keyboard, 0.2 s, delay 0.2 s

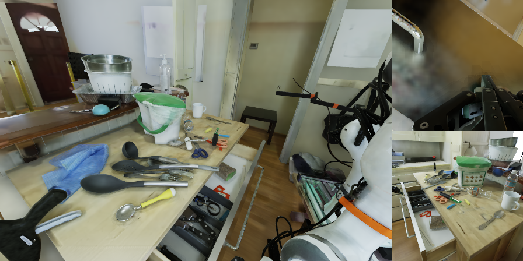R 90 566 210, -54 67 51, -16 51 -84, 0. Camera 440, 2 44 90, 100 -5 0

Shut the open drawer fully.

> a25 w15 i1 q1 j2
